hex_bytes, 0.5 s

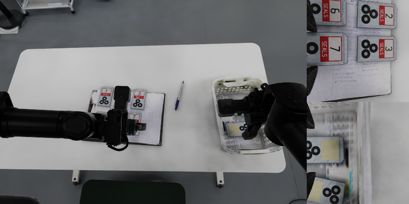R 274 795 253, -1 100 2, -3 -2 100, 72. L -139 809 264, 5 94 33, 99 -2 -11, 58. Camera 858, -6 91 41, 100 7 0

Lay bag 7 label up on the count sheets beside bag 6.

7EB80481C8177DE8133B38037F781081D80E8068D1
